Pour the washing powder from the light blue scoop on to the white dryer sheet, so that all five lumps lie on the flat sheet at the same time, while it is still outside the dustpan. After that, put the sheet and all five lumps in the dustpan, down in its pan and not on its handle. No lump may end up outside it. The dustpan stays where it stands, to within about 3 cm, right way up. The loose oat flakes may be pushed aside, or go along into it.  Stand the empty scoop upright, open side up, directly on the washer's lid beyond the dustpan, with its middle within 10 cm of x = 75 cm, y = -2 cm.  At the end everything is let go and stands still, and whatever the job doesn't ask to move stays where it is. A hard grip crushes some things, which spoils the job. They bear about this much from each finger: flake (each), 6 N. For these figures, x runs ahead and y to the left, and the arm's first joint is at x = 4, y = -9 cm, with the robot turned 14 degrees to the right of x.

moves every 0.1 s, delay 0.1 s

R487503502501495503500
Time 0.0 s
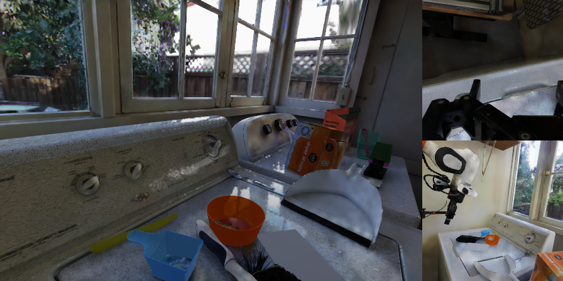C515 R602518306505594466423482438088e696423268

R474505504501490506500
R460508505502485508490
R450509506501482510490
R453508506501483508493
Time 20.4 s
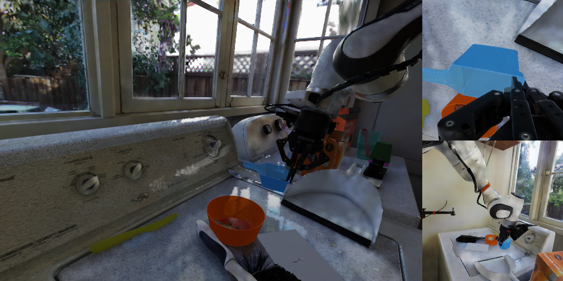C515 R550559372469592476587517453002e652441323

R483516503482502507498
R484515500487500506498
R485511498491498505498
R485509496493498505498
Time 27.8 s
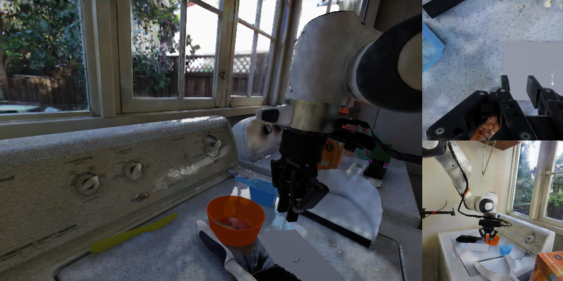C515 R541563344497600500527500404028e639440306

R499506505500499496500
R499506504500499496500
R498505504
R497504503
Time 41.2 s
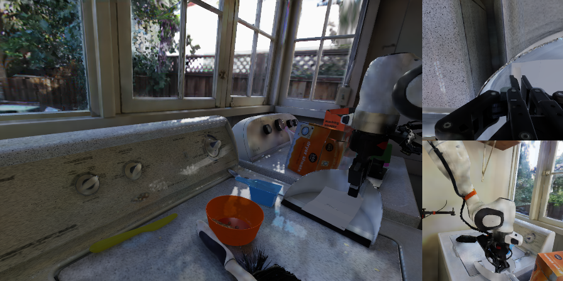C515 R600569380500600500427500432009e659430308

R500499500500500500512
hold
hold
hold
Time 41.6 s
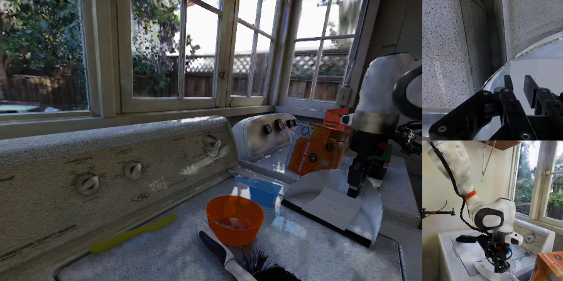C515 R600569380500600500427500432022e659430308

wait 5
R500486499
R499473499
R497456496
R495444491
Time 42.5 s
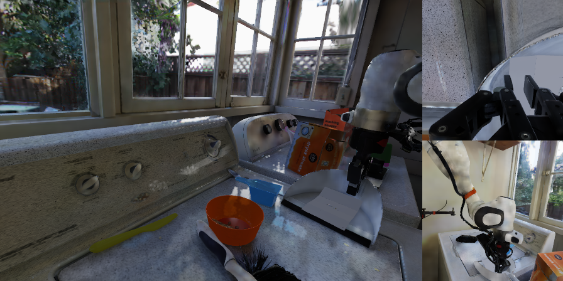C515 R600566381498600501427499432022e660429307

R491438486
R488436482499501497500
R492455485499501496500
R497474490500501496500
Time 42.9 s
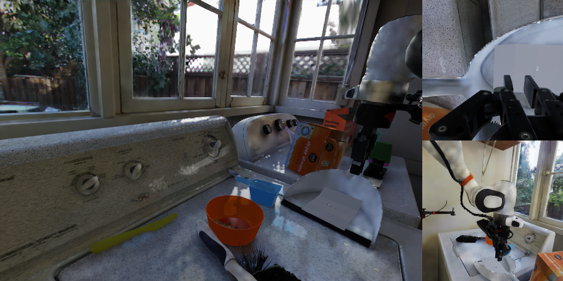C515 R595547377496600500427497431022e667425301

R503491496500501495500
R506500500500501495500
R506502500500501495500
R505502501500501495500
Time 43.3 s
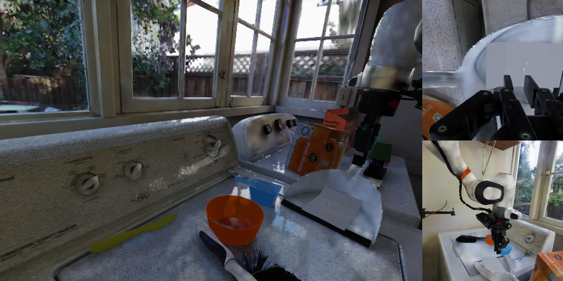C515 R595545376497600500428497431022e670424298

R503502501500501496500
R501501502
R499500502
R498500503
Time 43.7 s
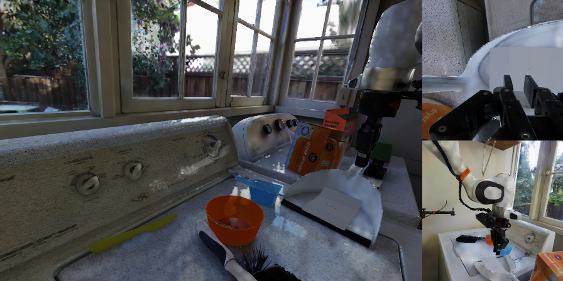C515 R596545375500600500427500432022e669425298

R499500502
hold
hold
hold
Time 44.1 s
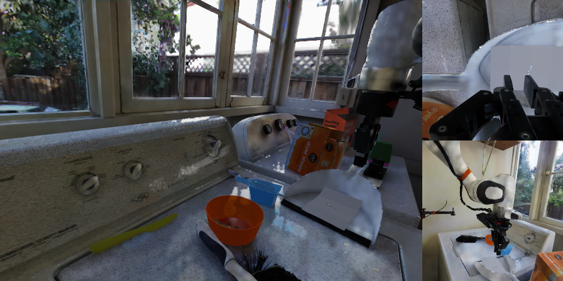C515 R596545376500600500427500432022e669425299

hold
hold
hold
hold
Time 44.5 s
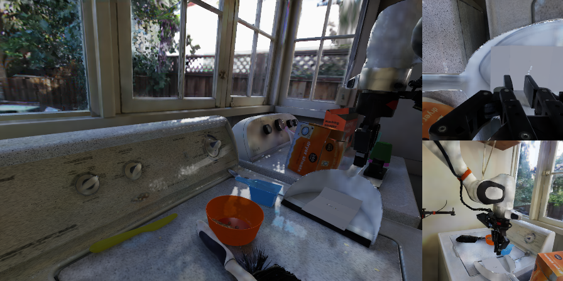C515 R596545376500600500427500432022e669425299

hold
hold
hold
hold
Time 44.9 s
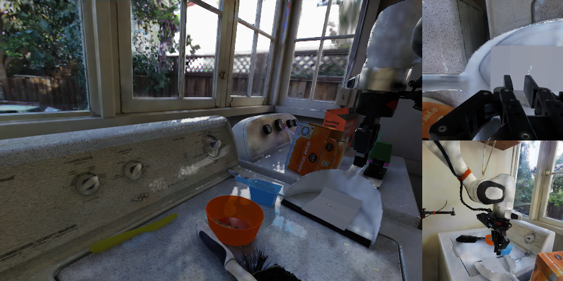C515 R596545376500600500427500432022e669425299

hold
hold
hold
hold
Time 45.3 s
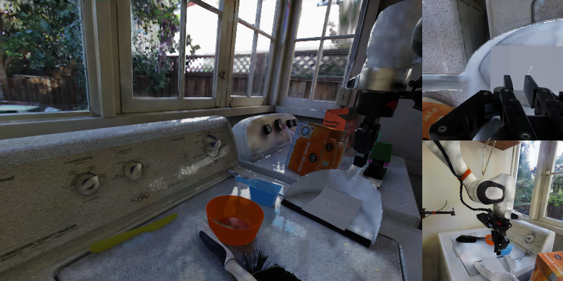C515 R596545376500600500427500432022e669425299

done
